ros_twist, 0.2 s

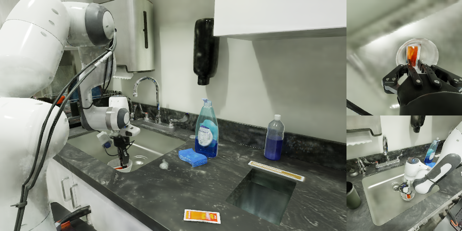R 494 256 -111, -1 0 -100, 47 88 -1, 29. Camera -107 -454 405, 79 54 -28, 56 -83 -1

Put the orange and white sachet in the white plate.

twist: {linear: {x: 0.000, y: 0.000, z: 0.000}, angular: {x: 0.00, y: 0.00, z: 0.00}}
gripper: {position: 0.005}
